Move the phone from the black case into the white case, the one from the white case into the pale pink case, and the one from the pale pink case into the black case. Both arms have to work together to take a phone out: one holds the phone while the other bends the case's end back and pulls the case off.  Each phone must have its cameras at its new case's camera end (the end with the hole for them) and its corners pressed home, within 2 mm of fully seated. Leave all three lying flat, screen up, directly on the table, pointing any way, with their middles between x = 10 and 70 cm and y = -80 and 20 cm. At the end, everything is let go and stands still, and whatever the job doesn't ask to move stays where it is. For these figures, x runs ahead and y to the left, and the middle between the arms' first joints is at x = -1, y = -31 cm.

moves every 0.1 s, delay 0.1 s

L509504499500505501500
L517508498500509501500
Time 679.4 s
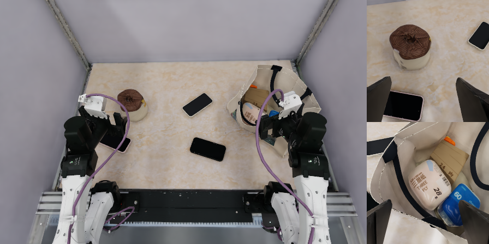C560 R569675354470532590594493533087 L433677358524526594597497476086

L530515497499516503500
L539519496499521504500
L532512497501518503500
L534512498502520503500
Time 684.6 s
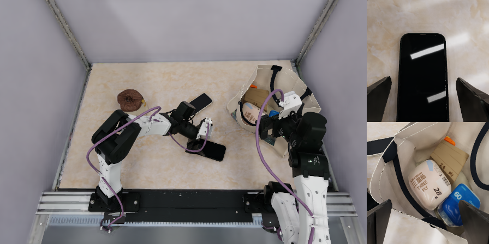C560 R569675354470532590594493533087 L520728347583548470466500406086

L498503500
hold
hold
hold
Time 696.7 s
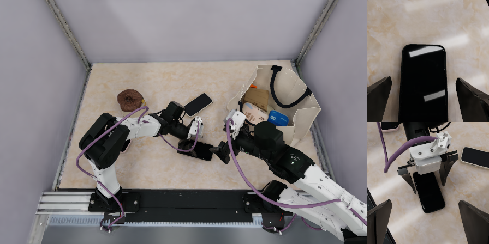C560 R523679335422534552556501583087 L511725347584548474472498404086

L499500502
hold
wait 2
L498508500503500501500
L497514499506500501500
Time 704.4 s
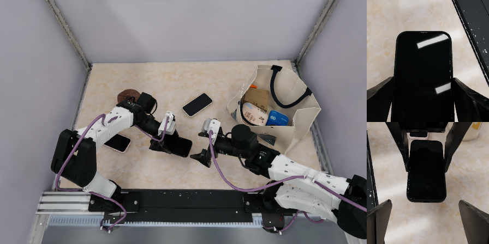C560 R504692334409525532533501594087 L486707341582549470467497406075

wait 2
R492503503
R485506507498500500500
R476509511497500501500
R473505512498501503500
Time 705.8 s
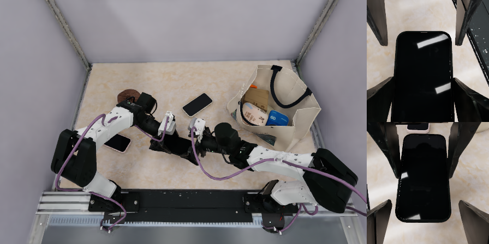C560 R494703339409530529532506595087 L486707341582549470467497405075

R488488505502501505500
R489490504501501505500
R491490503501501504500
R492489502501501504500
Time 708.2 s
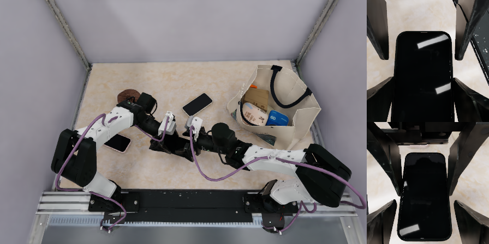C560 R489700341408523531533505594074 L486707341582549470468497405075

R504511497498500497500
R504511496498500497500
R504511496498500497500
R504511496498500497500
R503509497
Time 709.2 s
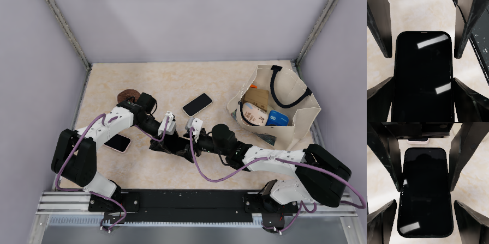C560 R490702340408525531533505594074 L486707341582549470468497405075

R501502500
hold
hold
hold
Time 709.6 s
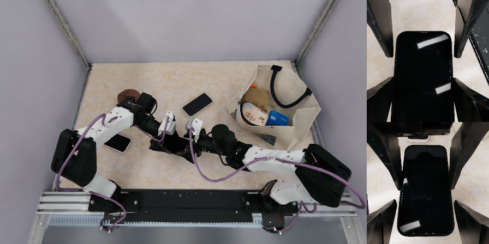C560 R490702340408526531533506594074 L486707341582549470468497405075

hold
R501502501
R501505501
R502507500
R501506501
R502506501
R502508500
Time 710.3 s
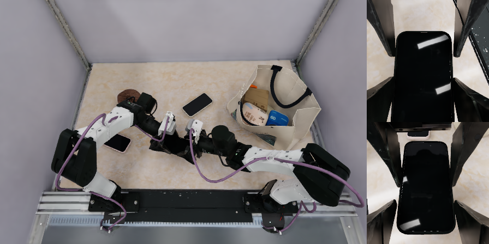C560 R491704339408526531533506594074 L486708341582549471468497405075

R503510500
R503512500 L501498499
R503512500 L501498499
R503511499 L501498499
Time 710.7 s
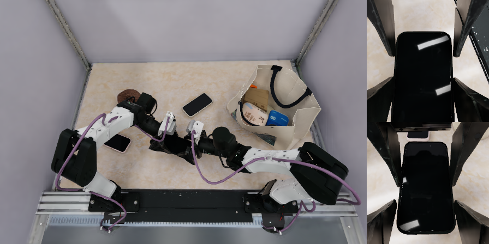C560 R491705340408523531533505594074 L485708341581550471468497405075

R503510499 L502497499
R504510499 L502497499
R504510499 L502497499
R504510499 L502497499
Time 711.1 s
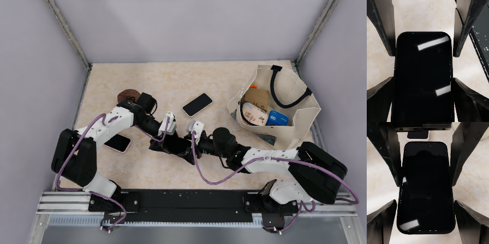C560 R491705340408523531533505594074 L485708341581550471468497405075

R503509498498500498500 L502497499
R502508498 L502497499
R502507498 L502497499
R502506499 L502497499
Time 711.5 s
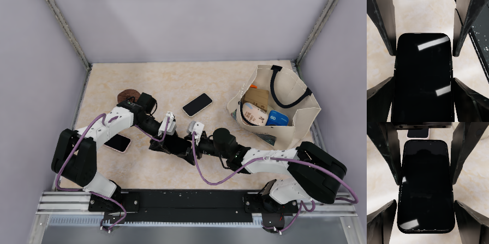C560 R491706339408523531533505594074 L485708341581550471468497405075

R502506499 L502497499
R502506499 L502497499
R502505499 L501498500
R501504499 L501497500
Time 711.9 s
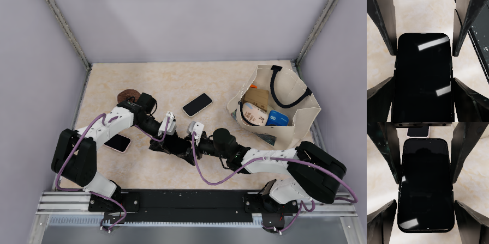C560 R491706339408523531533505594074 L485708341581550471468497405075

R501503500 L502497500
R501503500 L502498500
R501503499 L501498500
R501503499 L501498500
R501503499 L501498500
R501503499 L501498500
R501502499 L501498500
R501502499 L501498500
L501498500
L501498500
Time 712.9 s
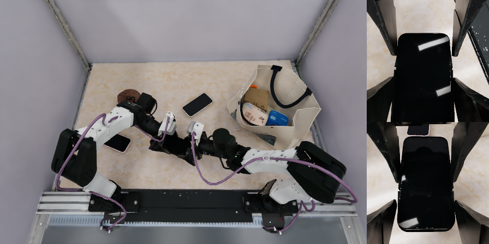C560 R491707339408524531533505594074 L485708341581550471468497405075

L501498500
L501498500
hold
R500501500497500501500
R500501501494500502500
R500501501493500502500
R500502501493500502500
R499502500495500502494
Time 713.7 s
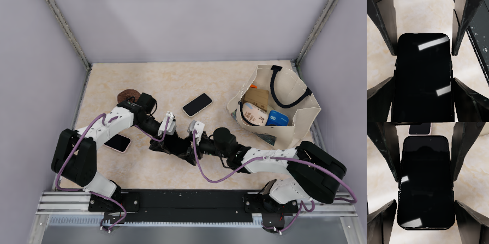C560 R491707339408524530532509594074 L485708341582550470468497405075

R499501500496500501494
hold
hold
hold
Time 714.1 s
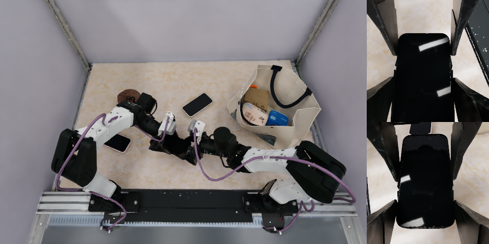C560 R492707339408525529533511594072 L485708341582550470468496405075

R499500501498500501507
hold
hold
R499501500502500499500
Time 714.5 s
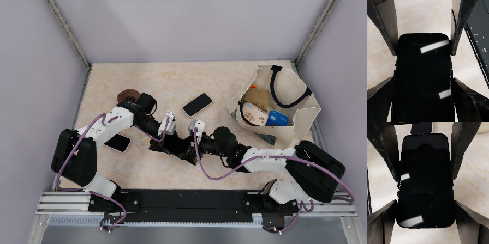C560 R491707339407524528532513594072 L485708341582550470468496405075

R499503499504500498500
R499504499506500497490
R499505500508501497490
R500504501508501497490
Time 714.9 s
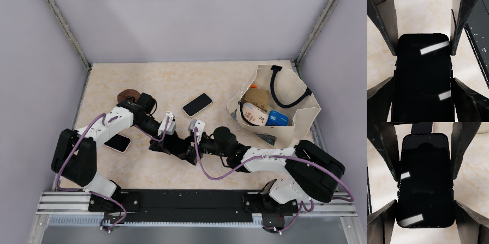C560 R491707339407524528532513594071 L485708341582550470468496405075

R500504501507501497490
R501504500506501497490
R501504500506501497490
R501504500506501497490
R501504500506501497490
R501504500506501497490
R501504500506501497490
R501504500506501497490
R501504500506501497490
R501504500506501497490
R501504500506501497490
R501504500506501497490
R501504500506501497490
R501504500506501497490
R501502500505501497490 L501502501
R501500500505501497490 L501504500
R501498500505501497490 L500506500
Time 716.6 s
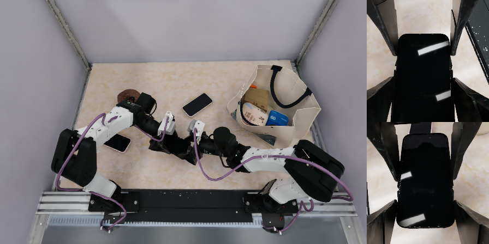C560 R491707339407524529532511594071 L485708341582550471468497405075

R501495501506501498490 L500507500
R500493501506501498490 L500509500
R500491501505501498490 L500511499
R499489501505501499490 L499513499
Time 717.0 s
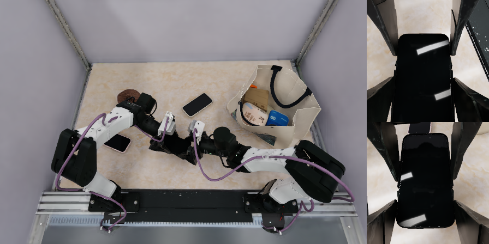C560 R492708340408525529533510594071 L486708341582549471468498405075

R499487501505501499490 L498514499
R498486501505500500490 L497513500
R497486502506500501490 L497513500
R496487502506500501490 L496513500500500504490
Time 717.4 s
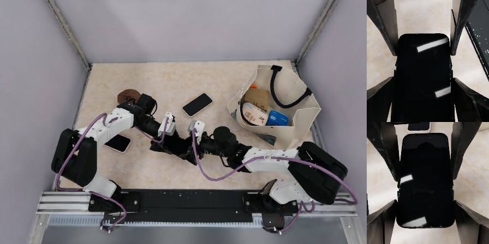C560 R492708339408527529533510594071 L486708341583547471467498405075

R496488502506500501490 L496513500500500504490
R496488502506500501490 L496513500500500504490
R496487502506500501490 L496513500500500504490
R496488501505500501490 L495513500500499504490
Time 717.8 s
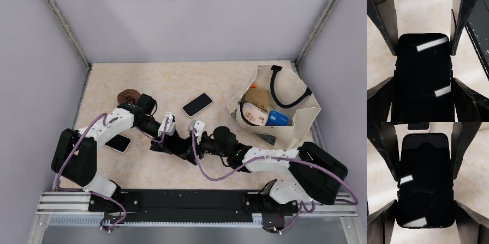C560 R493708339409528529533509594071 L486708341583547471467499405075

R496488501505500502490 L495512500499499504490
R496487501505500503490 L495510500499499504490
R496486502504500504490 L495508501500499505490
R496486502504499505490 L495507500500499504490
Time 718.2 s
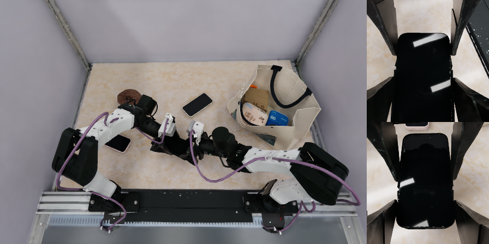C560 R493709339410530530534507594071 L487710341583546470467499406075

R495485503504499505490 L495507500500499504490
R495486503503499505490 L495507500500499504490
R496486502503499505490 L495506500500499504490
R496486502503499505490 L495506500499499504490
R496487503503499505490 L496506499499499504490
R496487503503500505490 L496506499499499504490
R496487503503500505490 L496506499499499504490
R496487503503500505490 L496506499500499504490
R496488503503500504490 L496506500500499504490
R496488503503500504490 L496506499500499504490
R496488503503500504490 L496505499500499503490
R496488503503500504490 L496505499499499503490
R496488503503500504490 L497504499
R496488503503500504490 L497503499
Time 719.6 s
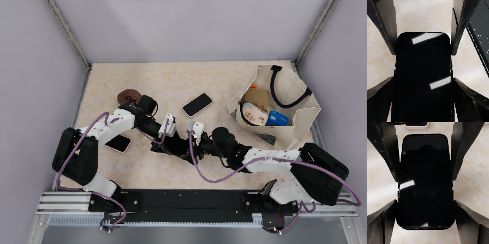C560 R492708339409529531534507594071 L486711341583548470467499406075

R499495502
R502504500 L502495497498501497490
R504512498497500496490 L504492497498501496490
R503512498497500496490 L504493497498501496490
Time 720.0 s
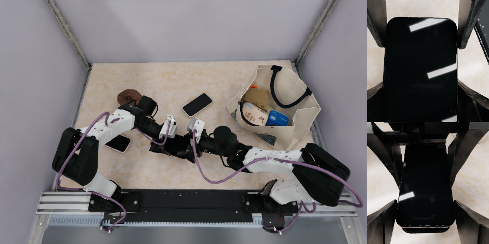C560 R491703340408522532533504594071 L485713341580553472468499405075

R514510494497500496490 L494493501498501496490
R526508490497500496490 L484494505498501496490
R537506487497500496490 L476495508499502496490
R540507484497500496490 L475496508500503496490
R538516485496500494490 L479496504501504496490
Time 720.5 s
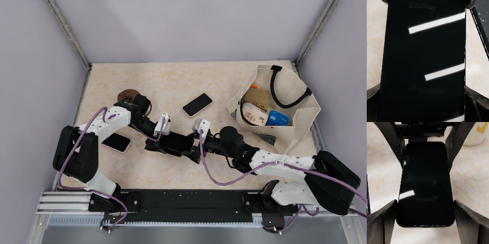C560 R496697339407518532533504594071 L478713344581552473471496404075

R532528484494499491490 L484494502501505495490
R525537486492498489490 L491493500501505495490
R522537487492498489490 L494493501501504495490
R520534488493498489490 L495493500501503496490
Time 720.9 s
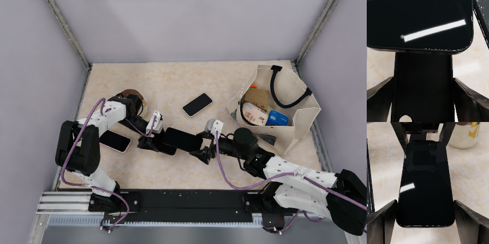C560 R503694336407515533534503594071 L472714346581552472469496405075

R519532488494499490490 L495492502501503496490
R518530489494499491490 L496493503501502496490
R517531490494499491490 L496494503500502496490
R517533491493499490490 L496495502500502497490
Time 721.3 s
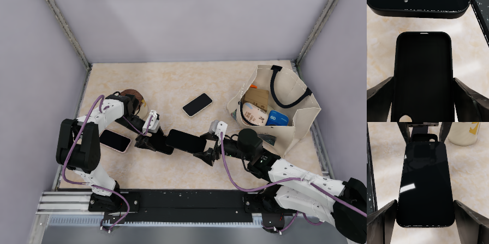C560 R507694335407516532533503594071 L469714346581551471468497405075

R517532490493500491490 L495494502500502497490
R514532491494499491490 L498494502501502497490
R511532491494499491490 L500494500501502497490
R509533493493499491490 L502495499
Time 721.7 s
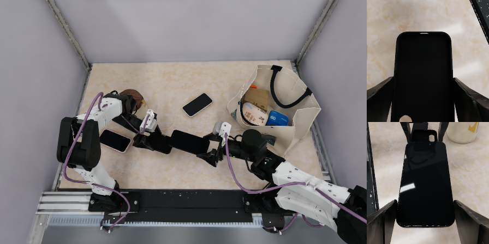C560 R509693334407516532533503594071 L468714347581550471468497405075

R508533494493500491490 L502495500
R507532495494500491490 L502495500
R507531495494500492490 L502495500
R507528496494500492490 L502496500
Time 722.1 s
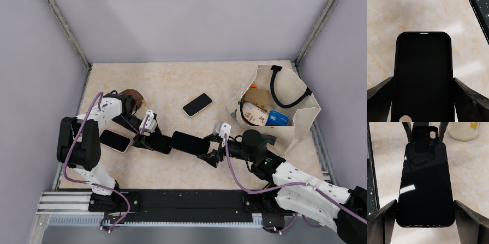C560 R510695333407518531533504594071 L467713347581550470467498406075

R505520497496500494490 L502497500
R502510499498500497490 L502498500
R500504499 L502498500
L501498501
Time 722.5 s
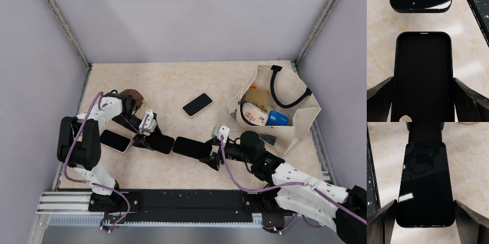C560 R512702332408525531533506594071 L468713347582549470466498406075

R499498500
R499497501
R499497501
R499497501
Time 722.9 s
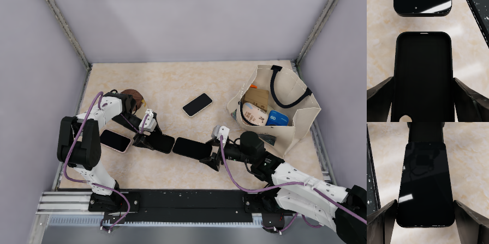C560 R512702332408526531533506594071 L468712347582549470466499406075

R499496501
R499497501
R499496501
R499497501
R499497500
R499497500
R499498500
hold
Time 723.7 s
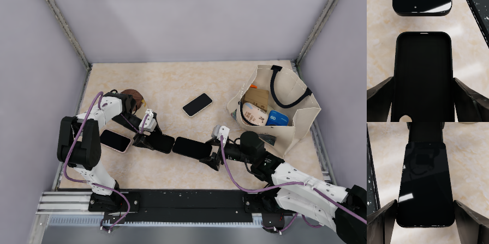C560 R512702332408525531533506594071 L468712347582549470466499406075

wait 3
R501502503500504500490 L501505495
R502505505500508500490 L502508491499499500490
R504510509501516500490 L503512487499498500490
R505515511500521500490 L503513485
R507517515501526501490 L505513483502497499490
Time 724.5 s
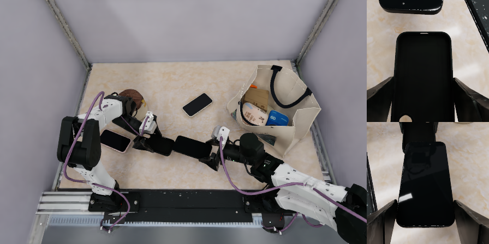C560 R512703333410525536538505592071 L468715344582548469467496406075

R510514521502530502490 L507514481503497498490
R511512525502533503490 L508517478503496498490
R512510526503535504490 L508518480503496497490
R513508527503535505490 L508518486503496497490
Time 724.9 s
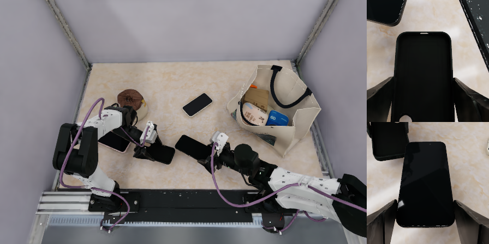C560 R512711335420527553556503583071 L468720337583548471470495405075

R514506527504536505490 L507518490504497497490
R515504528505536506490 L507517493504497498490
R515503526506536507490 L507517493504498498490
R516502525506536507490 L506514496504498498490
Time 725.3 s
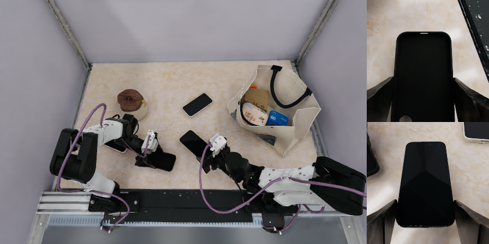C560 R513717339437528572575500566071 L469727332584547474473495404075

R517502524506536508490 L506512500504499498490
R517500523506536509490 L505510502503499498490
R514498523507536509490 L505510501503499498490
R511496522507536510490 L504512499
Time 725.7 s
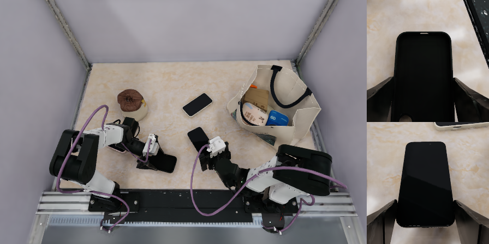C560 R517724344459526587590496544071 L470730332585548477474498403075

R511497521507536509490 L503512497
R513504518506533508490 L503511498
R515510514505529505490 L503510498
R515510509504523503490 L503508498
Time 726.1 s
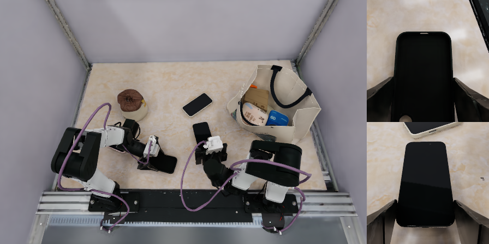C560 R517726349482520596598501518071 L470733332585548477475499403075

R513509505503517502490 L503505497
R511507503503512502490 L503503497
R509508501503510501490 L503502496
R509508501502508500490 L503501496
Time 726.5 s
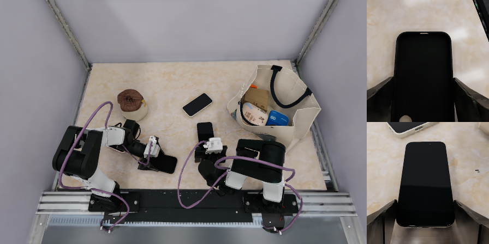C560 R519730351492519598600503507071 L470734332585548478475500403075

R508507501502507499490 L502502496
R506505501502507500490 L502501496
R507507501502507499490 L502501497
R507507501502507499490 L501501497
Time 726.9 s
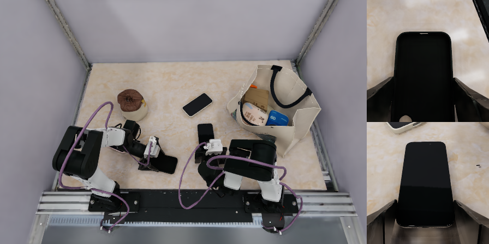C560 R519733351493519598600504506071 L470735332586547478475500403075

R508504501502506498490 L501500497
R508501501502506498490 L500500497
R508501500502506497490 L499500498
R509502500501506497490
